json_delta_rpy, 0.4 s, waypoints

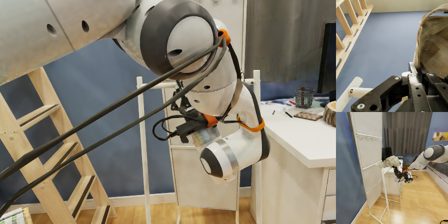R 570 193 274, -4 55 84, 84 -44 32, 7. Camera 112 -359 382, 57 77 -28, 79 -61 -7

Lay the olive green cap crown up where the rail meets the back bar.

{"arm": {"position": {"x": -1.3, "y": -0.5, "z": -4.2}, "rotation": {"roll": -0.5, "pitch": 0.3, "yaw": -0.3}, "grip": 0.00}}
